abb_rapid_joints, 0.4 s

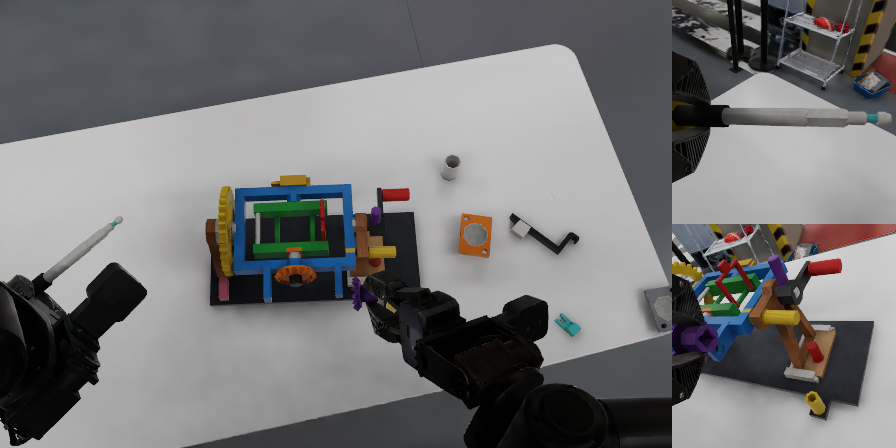R joints -33 -65 56 -158 -172 -69 -29, 386 -115 205, 59 38 -72, -78 4 -62, 22. L joints -76 62 -75 -122 119 84 85, 460 318 234, 66 33 -68, -51 -47 -72, 19. Camera 149 -28 1099, 36 -7 -93, -18 -98 0
T_ROB_R: MoveAbsJ [-32.5,-65.4,56.5,-158.2,-172.4,-68.7,-29.1], vmax, fine, tool0;
T_ROB_R: g_MoveTo 21.8;
T_ROB_L: MoveAbsJ [-76.1,61.5,-74.7,-122.3,119.2,84.4,85.2], vmax, fine, tool0;
T_ROB_L: g_MoveTo 18.7;

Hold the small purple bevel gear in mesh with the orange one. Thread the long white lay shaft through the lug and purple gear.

T_ROB_R: MoveAbsJ [-25.4,-56.4,56.8,-156.9,-161.6,-69.2,-32.3], vmax, fine, tool0;
T_ROB_R: g_MoveTo 9.2;
T_ROB_L: MoveAbsJ [-80.8,59.1,-79.8,-123.6,119.2,88.9,82.6], vmax, fine, tool0;
T_ROB_L: g_MoveTo 4.4;
